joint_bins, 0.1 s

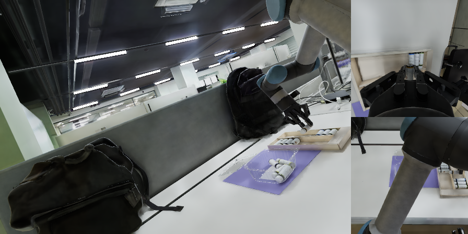R joints -218 -48 83 -104 -104 54, 525 -322 74, -43 2 -90, -90 -1 43, 21. Camera 71 598 381, 86 -51 -5, -49 -79 -37

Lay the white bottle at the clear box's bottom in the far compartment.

128 128 128 128 128 128 0
